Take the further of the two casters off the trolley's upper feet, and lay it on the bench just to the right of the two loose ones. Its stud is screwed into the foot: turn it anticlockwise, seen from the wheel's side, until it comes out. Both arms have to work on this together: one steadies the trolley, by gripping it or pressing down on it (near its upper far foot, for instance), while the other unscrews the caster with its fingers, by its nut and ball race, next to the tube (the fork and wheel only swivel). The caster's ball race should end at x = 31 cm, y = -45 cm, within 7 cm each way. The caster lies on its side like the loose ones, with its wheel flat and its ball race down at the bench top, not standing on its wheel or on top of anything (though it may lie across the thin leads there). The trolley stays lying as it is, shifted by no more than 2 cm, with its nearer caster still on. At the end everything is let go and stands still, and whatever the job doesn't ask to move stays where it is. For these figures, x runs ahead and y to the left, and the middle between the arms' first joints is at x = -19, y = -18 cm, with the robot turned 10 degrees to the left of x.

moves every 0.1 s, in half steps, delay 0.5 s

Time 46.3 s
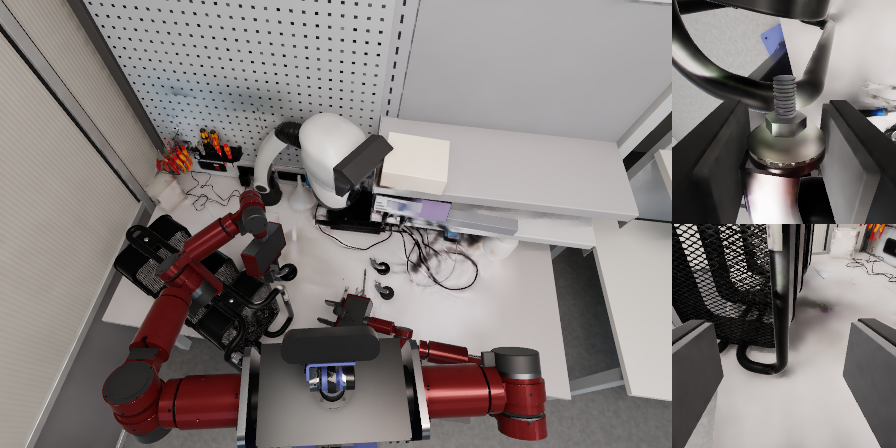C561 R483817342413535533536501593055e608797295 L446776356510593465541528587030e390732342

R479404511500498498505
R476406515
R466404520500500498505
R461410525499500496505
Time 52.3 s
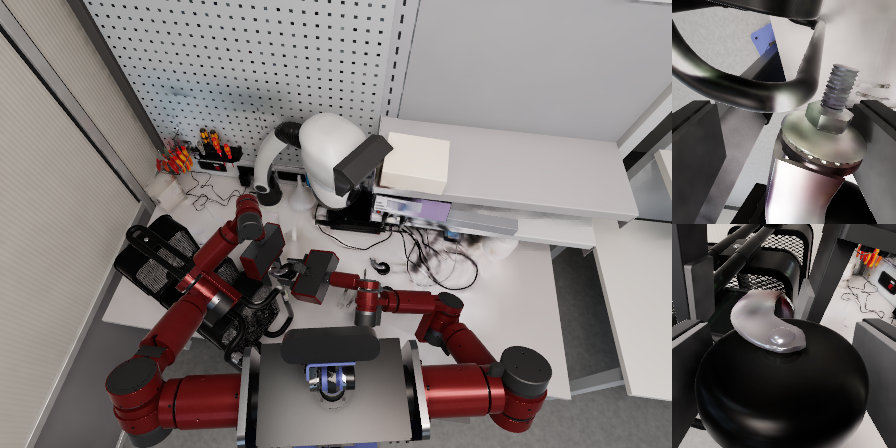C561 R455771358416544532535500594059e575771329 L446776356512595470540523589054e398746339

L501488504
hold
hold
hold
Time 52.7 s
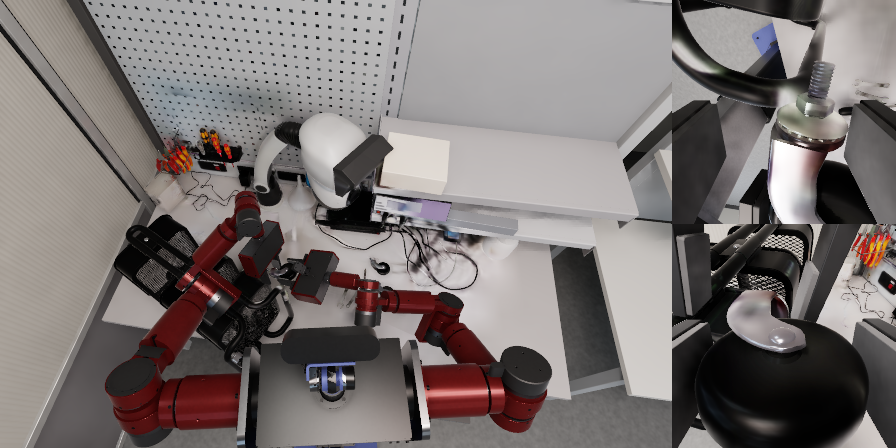C561 R455771358416544532535500594059e575771329 L445769357512594469540524588054e398743340

hold
hold
hold
hold
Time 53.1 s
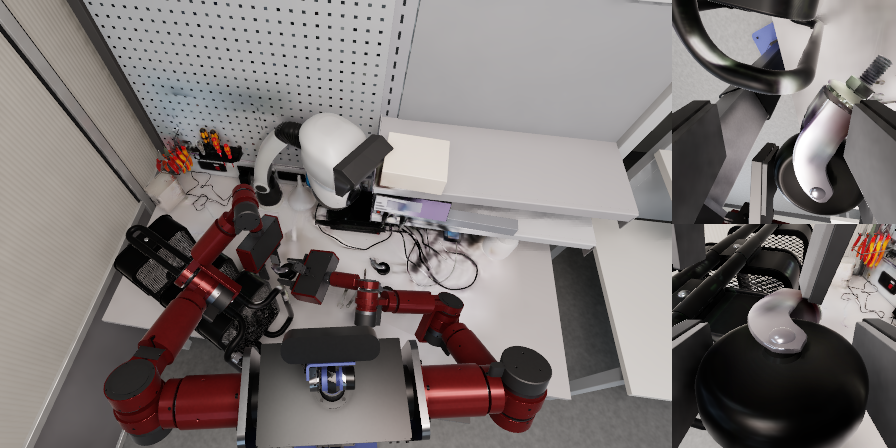C561 R455771358416544532535500594059e575771329 L446767357512595470540523589054e399739340

hold
hold
hold
R507504506500502500490e505504497
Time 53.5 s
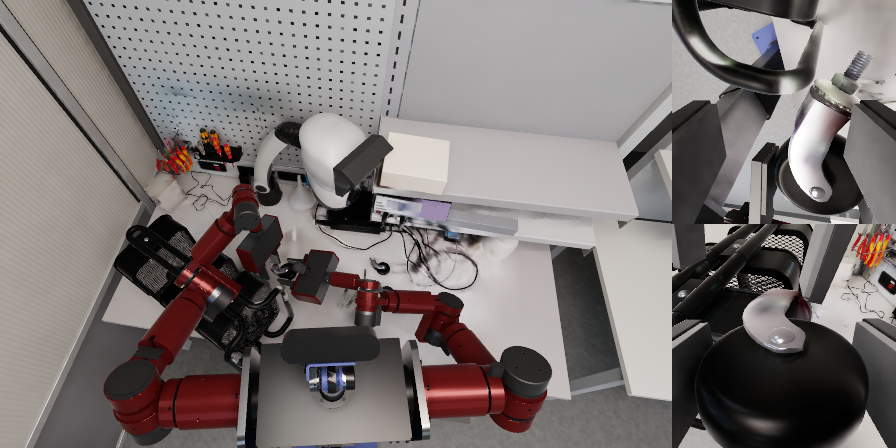C561 R455771358416544532535500594059e575771329 L446767357512595470540523589054e399739340

R526518521497506503490e521522489
R552538538494512507490e545544476
R582560551492516508490e567562461
R609582558492520508490e585574441
R635602554493526504490e598576421
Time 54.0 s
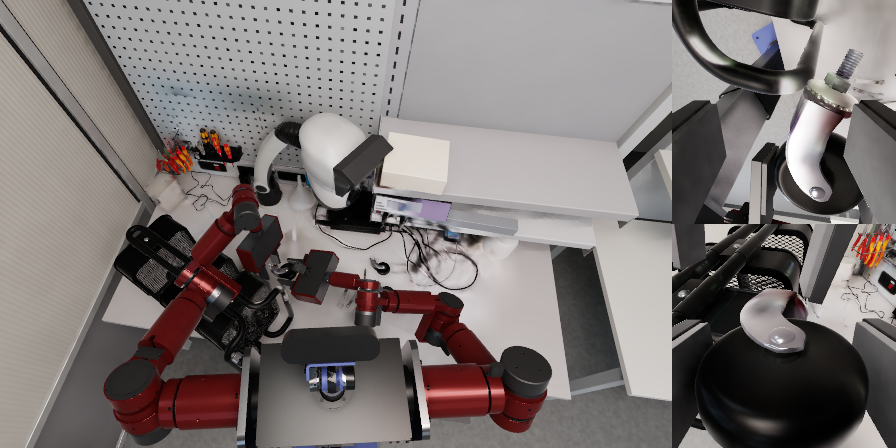C561 R456771358416544532536500593059e577773328 L446767357512595470540523589054e399739340

R657618539494528500490e609570401
R670626520497526495490e615558386
R674624498499522489490e614538380
R670616479500518485490e609518379
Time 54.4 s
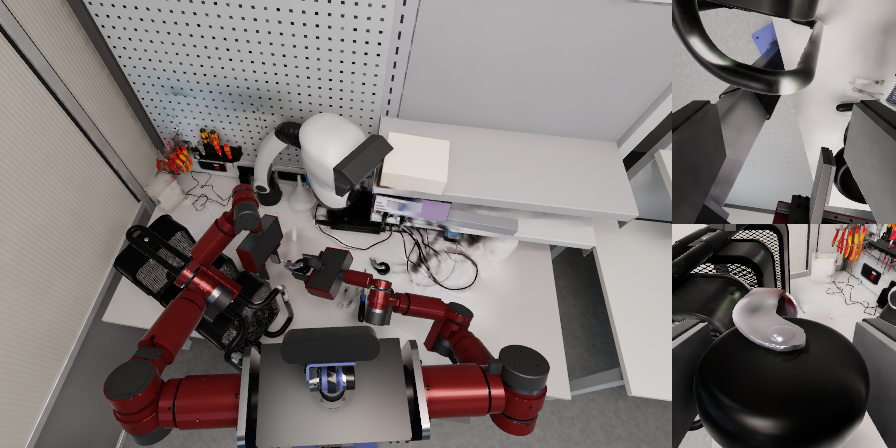C561 R472782369417539540545506589059e589783319 L446767357512595470540523589054e399739340

R661600464502516484490e602500381
R641582455502512482490e588486394
R612562454500506484490e568478416
R584542461501502486490e551478436
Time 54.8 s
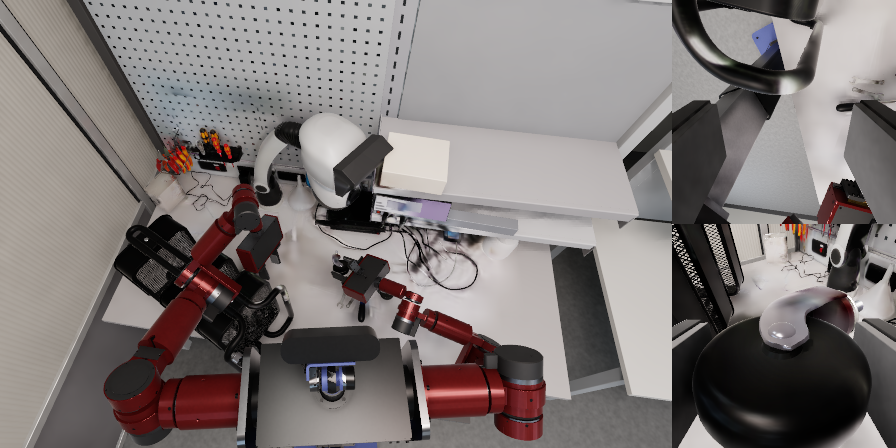C561 R506805374427541554561506579059e611794299 L446767357512595470540523589054e399739340

R549524475500502492490e530484464
R519512488e512494486
R503502497
hold
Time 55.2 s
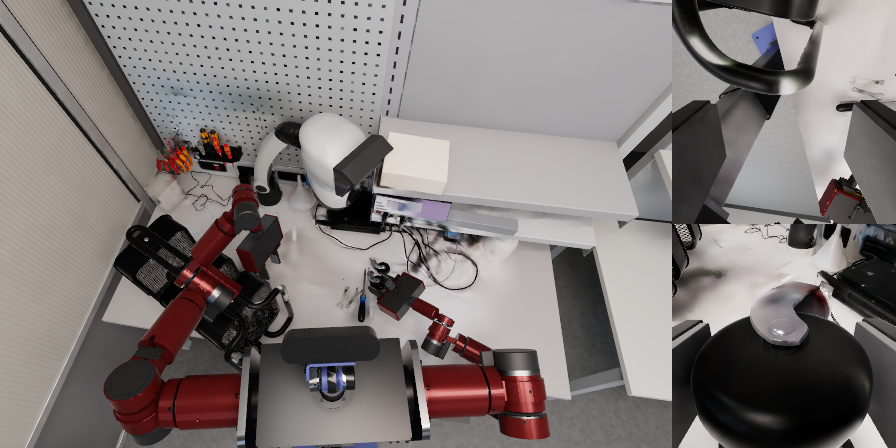C561 R535822366436548561567496574059e628794279 L446767357512595470540523589054e399739340

hold
hold
hold
hold
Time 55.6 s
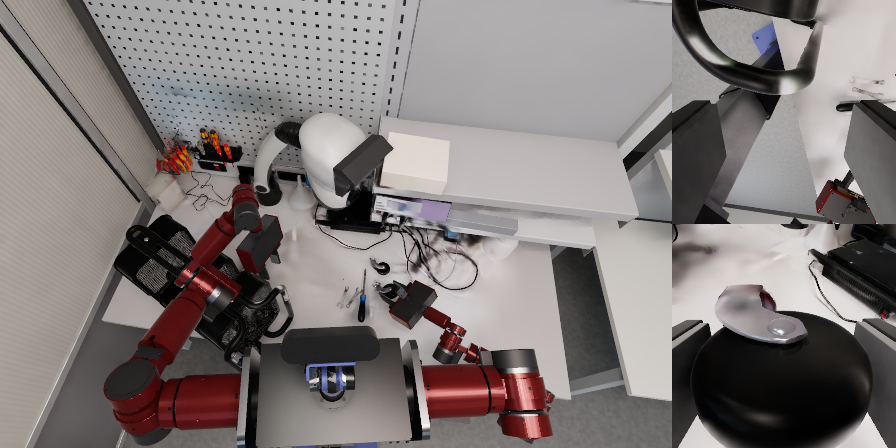C561 R541825363439550561568493573059e634792272 L446767357512595470540523589054e399739340

hold
R503506505e500500500
R515522516500502500490e499502498
R528542528501506502490e496504493
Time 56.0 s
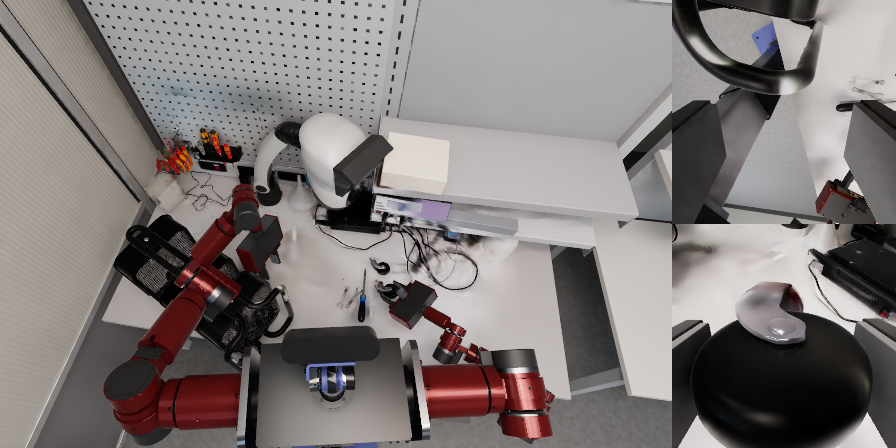C561 R541825363439550561568493573059e634792272 L446767357512595470540523589054e399739340

R543562533501510504490e493504488
R561580536499510504490e491506487
R574590533499512504490e489506485
R584594525499514504490e489506485
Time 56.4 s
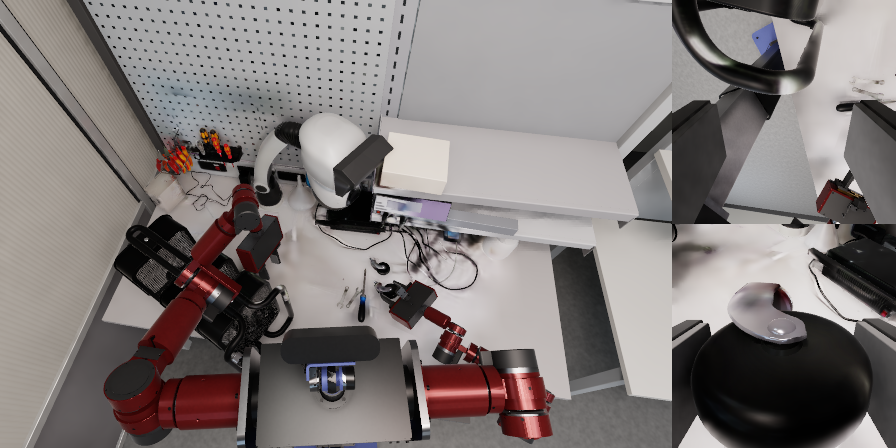C561 R543827364439550562568494573059e633792272 L446767357512595470540523589054e399739340

R590596510497512503490e490506483
R593590498497512503490e490506483
R587578489498512501490e488506483
R574566483498510501490e491504485
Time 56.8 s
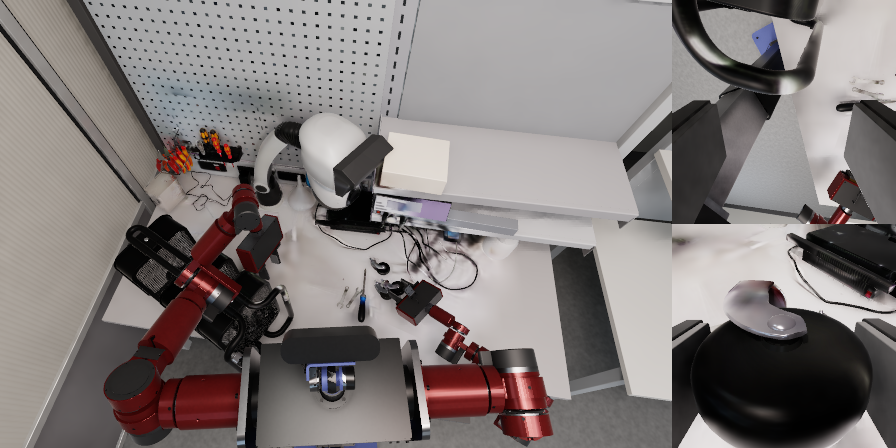C561 R555842372442546567574496567059e632793269 L446767358512595470540523589054e399739340

R556548483500508502490e494504490
R534528488e496502493
R514512493e499500498
R502504499
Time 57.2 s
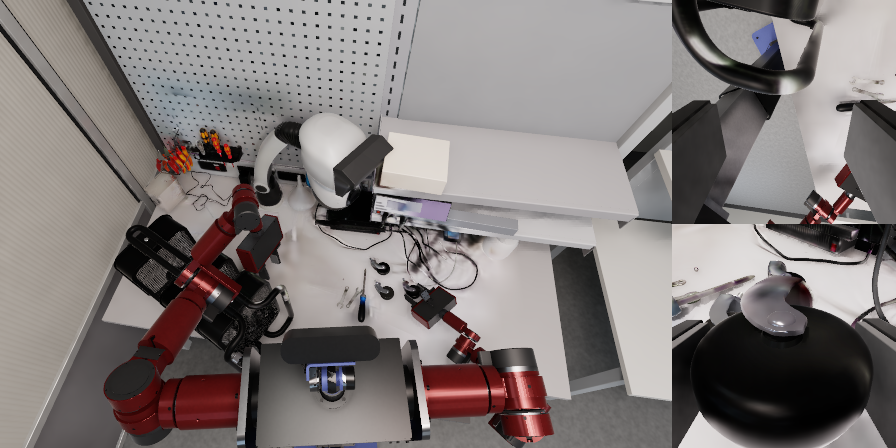C561 R574860372446546571579499561059e630794266 L446767358512595470540523589054e399739340

hold
hold
hold
hold
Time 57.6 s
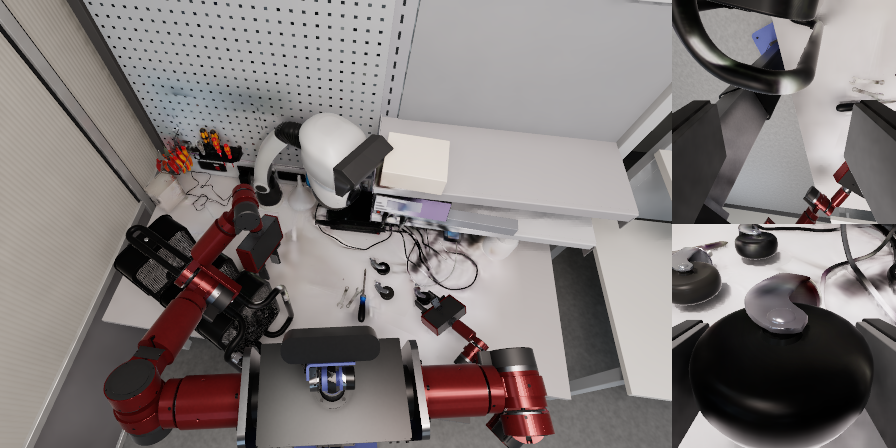C561 R581867370449545573582500558059e629795265 L446767358512595470540523589054e399739340

hold
hold
R500502500
R500504500
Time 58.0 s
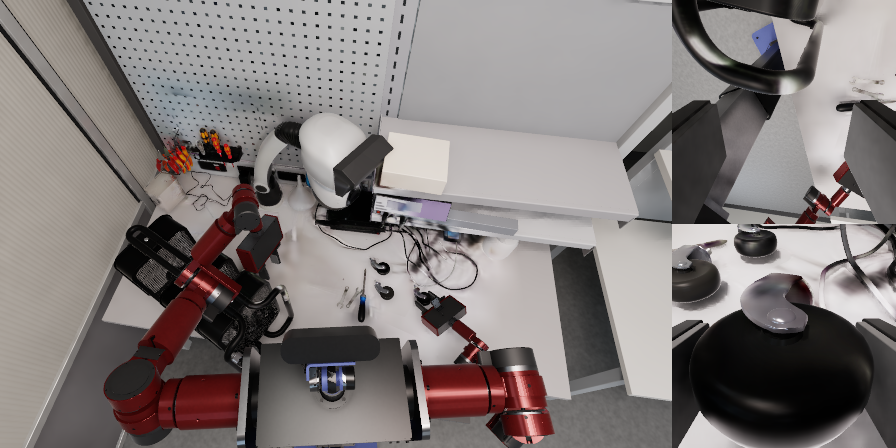C561 R581867370449545573582500558059e629795264 L446767358512595470540523589054e399739340

R500504500
R500504500
R500504500
R500504500e481510493
R500506500e479510493
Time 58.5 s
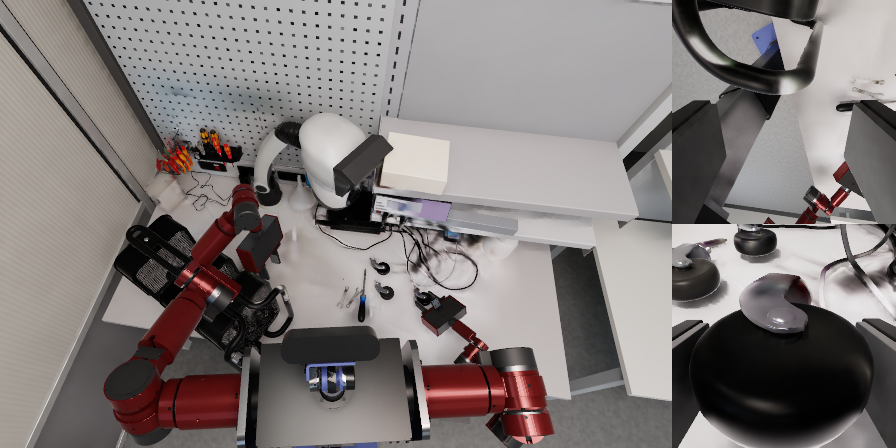C561 R581868370449545573582500558059e628795265 L446767358512595470540523589054e399739340

R500508500
R500504500
R500504500
R500506500
